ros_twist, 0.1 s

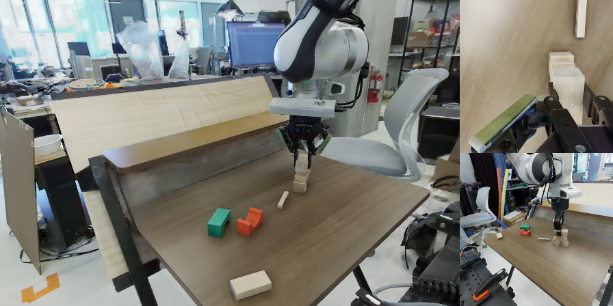R 665 -104 74, -1 1 -100, 87 49 0, 30. Camera 227 426 369, 77 -53 -37, -58 -81 -4

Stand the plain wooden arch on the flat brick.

twist: {linear: {x: 0.002, y: 0.002, z: -0.022}, angular: {x: 0.00, y: 0.00, z: 0.00}}
gripper: {position: 0.000}
